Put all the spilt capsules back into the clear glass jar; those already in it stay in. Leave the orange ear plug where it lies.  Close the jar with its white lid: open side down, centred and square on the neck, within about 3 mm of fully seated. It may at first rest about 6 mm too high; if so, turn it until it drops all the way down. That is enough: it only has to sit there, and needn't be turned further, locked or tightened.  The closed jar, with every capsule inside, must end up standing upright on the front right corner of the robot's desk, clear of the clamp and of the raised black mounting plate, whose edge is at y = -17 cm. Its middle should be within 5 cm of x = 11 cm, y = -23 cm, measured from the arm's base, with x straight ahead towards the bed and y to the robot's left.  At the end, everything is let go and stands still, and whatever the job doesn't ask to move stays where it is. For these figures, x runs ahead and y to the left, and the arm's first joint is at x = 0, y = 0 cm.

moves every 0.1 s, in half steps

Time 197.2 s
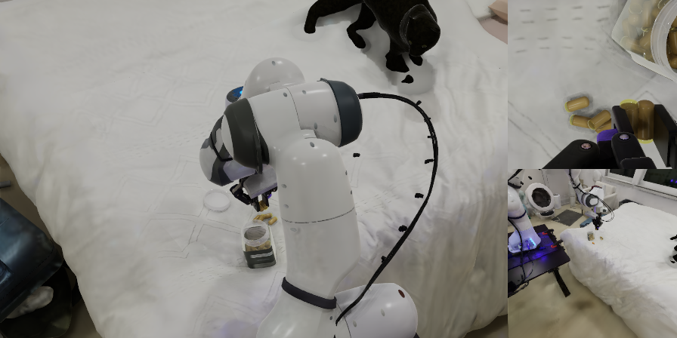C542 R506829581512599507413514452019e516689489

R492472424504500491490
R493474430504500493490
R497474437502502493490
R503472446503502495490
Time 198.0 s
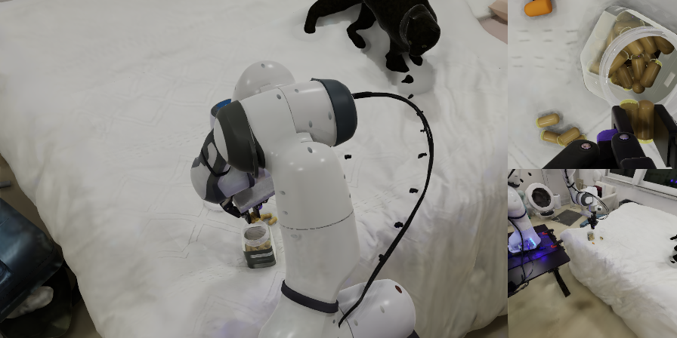C542 R501829572515599508415517449019e514685484

R504476456503502495490
R507474461503502495490
R511474467503504497490
R513474470503504497490
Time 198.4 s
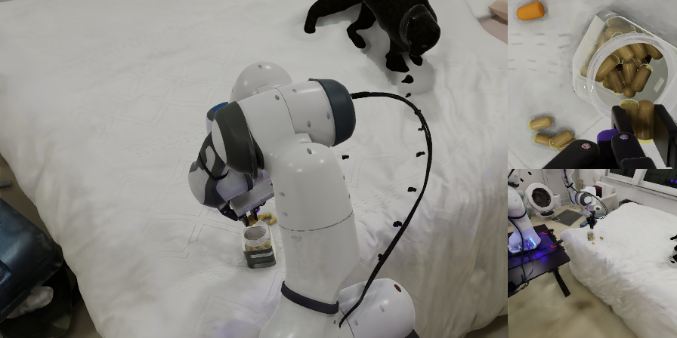C542 R500829570515598508416517449019e513685483

R516474473
R514474474
R514474474
R510476475
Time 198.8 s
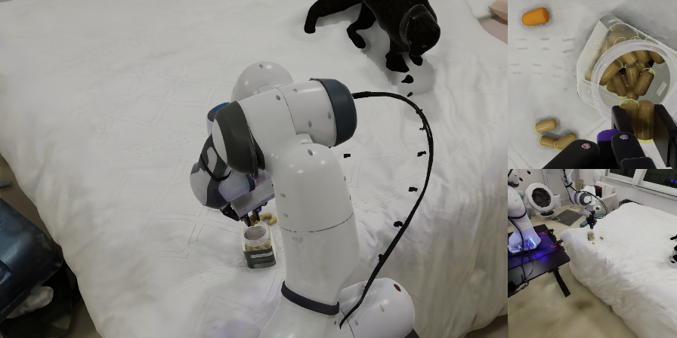C542 R501827568516598509415519450019e513683482

R506482480
R503488487
R503496495
hold
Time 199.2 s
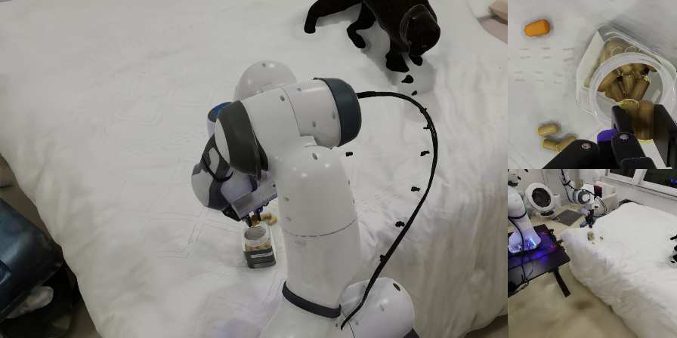C542 R502825566517598509415519451019e514681479

R501504504
R499506506
R497506505
R499506504
R498506507
R499506504
R499506504
R499504504
R499504506
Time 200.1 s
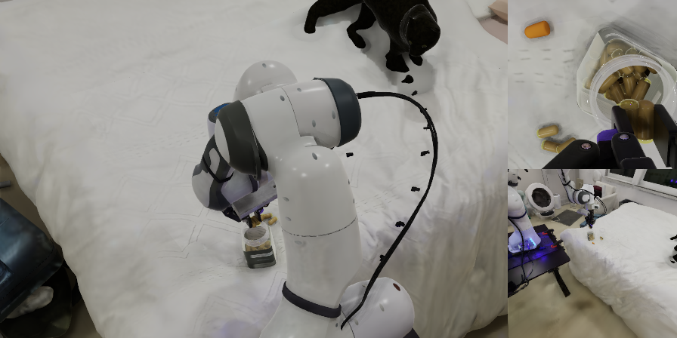C542 R502825566517598509415519451019e514681479

R499502506
R498500507
R499500504
hold
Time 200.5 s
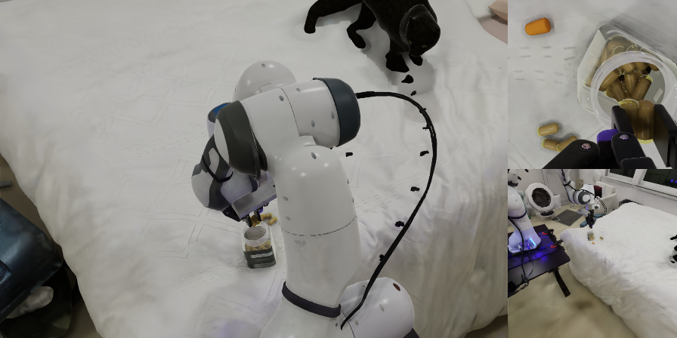C542 R502826566517598509415519451019e514682479

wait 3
R501512496
R501524494
R501532494498500499490
R501536494
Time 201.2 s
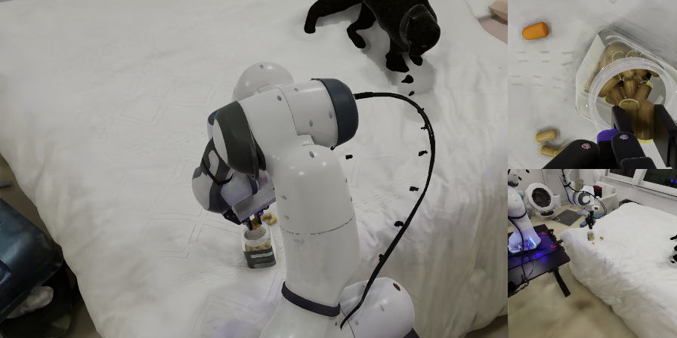C542 R502828566517598508415519450019e513683481

R499526496500500500514
R498516500500500500510
R496506501500502500510
R497500503
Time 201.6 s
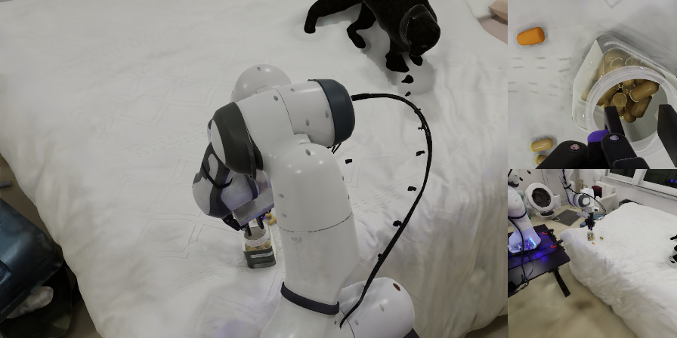C542 R502831565518598508416519450028e513684482

R496498501
hold
hold
hold
